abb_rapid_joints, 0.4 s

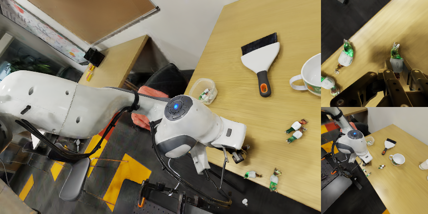R joints -12 33 -15 -136 34 168 -3, 401 -258 26, 1 -2 -100, 83 56 0, 20. Camera 239 -514 631, 37 72 -59, 26 -69 -67
MoveAbsJ [-11.8,32.7,-14.9,-136.4,33.8,168.4,-3.4], vmax, fine, tool0;
g_MoveTo 20.3;

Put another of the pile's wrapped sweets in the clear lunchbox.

MoveAbsJ [-0.3,26.3,-22.0,-135.9,25.3,159.8,4.2], vmax, fine, tool0;
g_MoveTo 0.0;
